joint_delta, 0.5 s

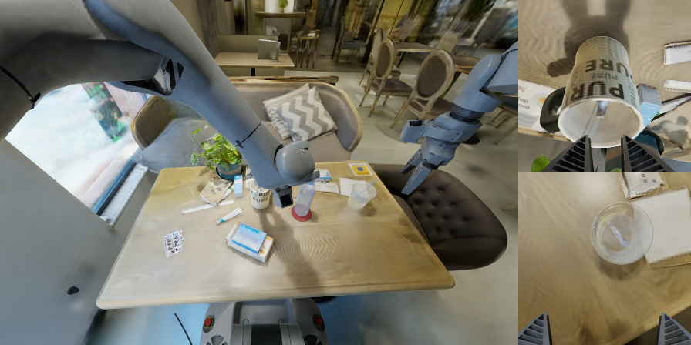R joints 87 -68 -156 -92 33 -37 64, 472 -489 233, 0 0 -100, 88 -48 0, 94. L joints -58 -3 132 -114 4 54 -60, 526 10 169, 58 22 -79, -37 93 -1, 26. Base. Camera 58 23 685, 71 0 -70, -1 -100 0

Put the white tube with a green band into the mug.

R500500500500500500500501 L499534440564363542482501 B500500500
